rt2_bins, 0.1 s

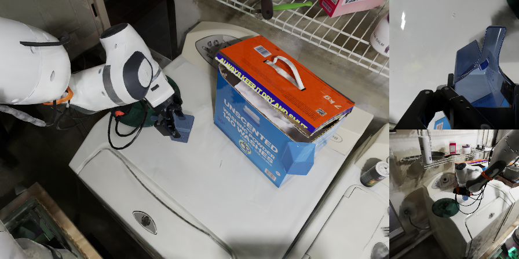R 509 21 65, 16 -37 -91, 86 50 -6, 64. Camera 195 -335 801, 39 36 -85, 68 -73 0

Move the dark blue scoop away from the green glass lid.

0 126 124 129 123 136 139 187
